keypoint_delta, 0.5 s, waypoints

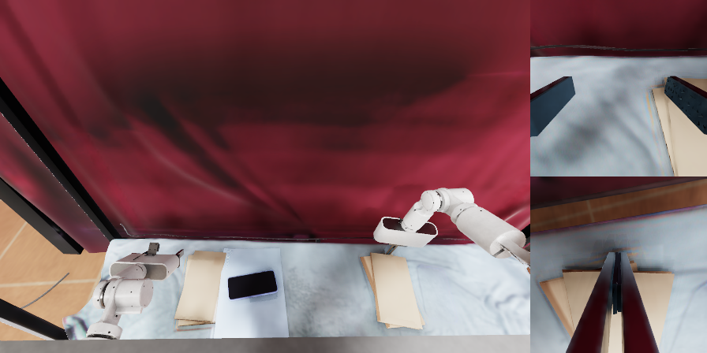R 440 842 465, 1 100 9, 99 1 -16, 0. L -349 794 435, 3 71 71, 100 0 -4, 94. Base. Camera 866, -1 70 71, 100 1 0

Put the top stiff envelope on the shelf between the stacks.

R499500494 L500500500 B500500500
